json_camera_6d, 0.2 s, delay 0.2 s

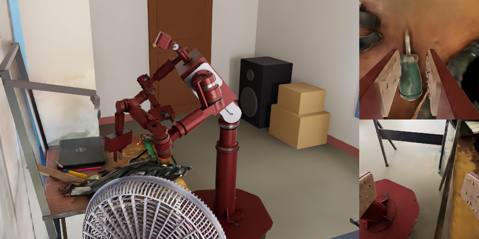R -58 47 2094, 47 76 -45, -85 24 -47, 74. L -309 193 1832, -11 90 43, 63 -27 73, 21. Base. Head 0 63. Camera 876, 0 -94 -34
{"right": {"position": [-0.058, 0.047, 2.094], "rotation": [0.249, -0.604, -0.757, -0.849, 0.240, -0.471], "gripper": 0.074}, "left": {"position": [-0.309, 0.193, 1.832], "rotation": [-0.773, -0.345, 0.532, 0.625, -0.271, 0.732], "gripper": 0.021}, "base": [0.000, 0.000, 0.000], "head": [0.000, 1.099]}

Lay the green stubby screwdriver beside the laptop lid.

{"right": {"position": [-0.058, 0.047, 2.095], "rotation": [0.249, -0.605, -0.756, -0.849, 0.240, -0.471], "gripper": 0.074}, "left": {"position": [-0.308, 0.199, 1.832], "rotation": [-0.777, -0.343, 0.528, 0.621, -0.273, 0.735], "gripper": 0.041}, "base": [0.000, 0.000, -0.001], "head": [0.000, 1.097]}
